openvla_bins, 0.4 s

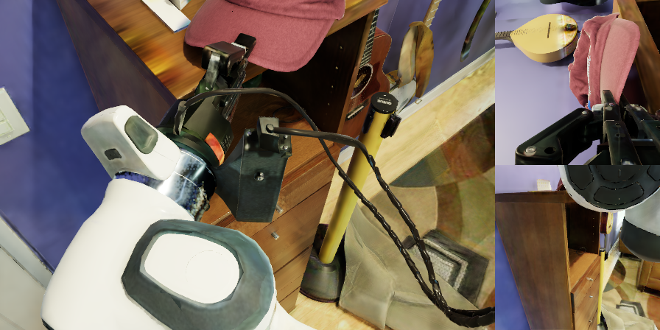R -3 -133 517, 37 -80 48, -6 49 87, 3. Camera 764, 1 -56 -83

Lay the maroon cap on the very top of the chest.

128 128 127 127 128 128 65
